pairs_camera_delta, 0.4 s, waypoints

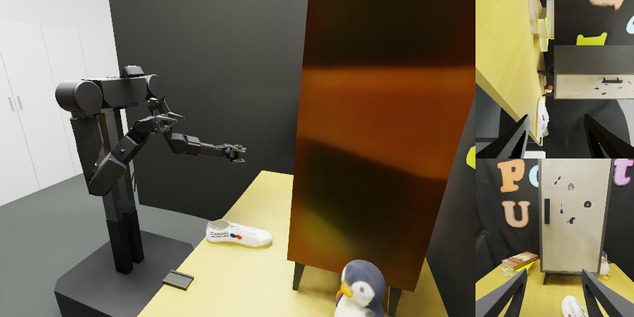R -240 -154 1049, 94 -10 -34, -29 32 -90, 59. L 35 -11 1577, 67 26 -70, 1 -94 -34, 59. Base. Camera 653, 0 -94 -34

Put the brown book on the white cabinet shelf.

R: position x=+0 y=+0 z=+0 rotation rx=+0.4 ry=-0.4 rz=+0.5 grip=+1 | L: position x=+0 y=+1 z=-1 rotation rx=+0.0 ry=+0.0 rz=+0.1 grip=+1 | base forward=+20 left=+4 turn_left=-0.3
